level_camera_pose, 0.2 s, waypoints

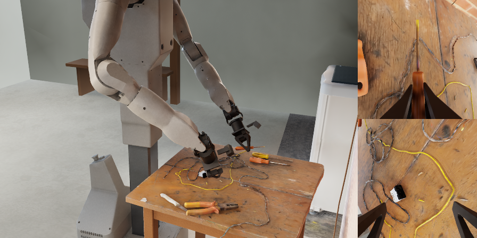R 150 782 1534, 31 77 55, 22 50 -83, 88. L 330 793 1752, 32 66 -68, -43 -54 -72, 14. Base. Camera 886, 0 34 94, 100 0 0
R538695633531577555522550417088 L583698688532566432457446428014 B500500500

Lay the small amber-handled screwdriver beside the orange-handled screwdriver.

R533698614518595527517524404090 L591700685536584460460475412000
